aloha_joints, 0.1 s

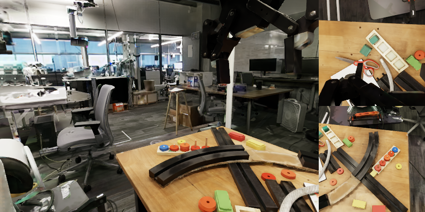R joints -13 -32 -8 -144 -17 108 -4, 317 -182 316, -14 -18 -97, 15 97 -20, 83. Camera 83 -277 338, 62 75 -23, 77 -64 -3
[-0.222, -0.559, -0.134, -2.512, -0.295, 1.880, -0.070, 0.99]

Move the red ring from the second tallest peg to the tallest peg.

[-0.211, -0.519, -0.121, -2.492, -0.278, 1.901, -0.026, 0.99]
